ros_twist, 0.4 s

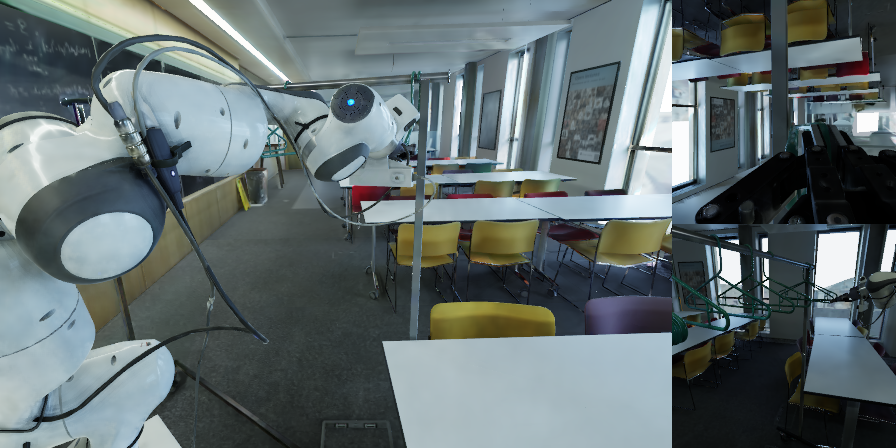R 707 -76 646, 88 31 -36, -33 94 -1, 9. Camera -21 -535 731, 70 65 -29, 67 -74 -3

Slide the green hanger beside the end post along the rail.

twist: {linear: {x: 0.000, y: 0.000, z: -0.001}, angular: {x: 0.00, y: 0.00, z: 0.00}}
gripper: {position: 0.000}
